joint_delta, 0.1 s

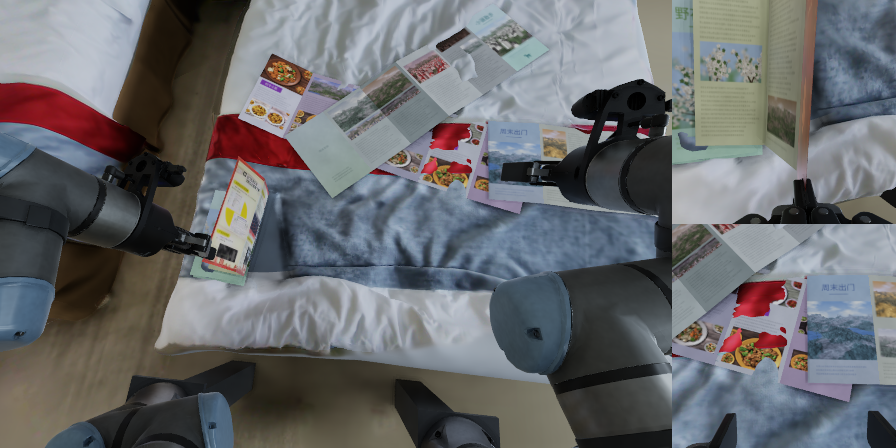R joints -77 -77 -123 -44 84 11, 500 -354 243, 43 0 -90, 0 -100 0, 87. L joints -74 -68 -127 -82 74 22, 332 189 186, -5 -30 -95, -7 -95 30, 2. Camera 251 -64 717, 28 6 -96, 10 -99 -3

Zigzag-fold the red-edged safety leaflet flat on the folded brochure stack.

R500500500500500500501 L752414518315374822498
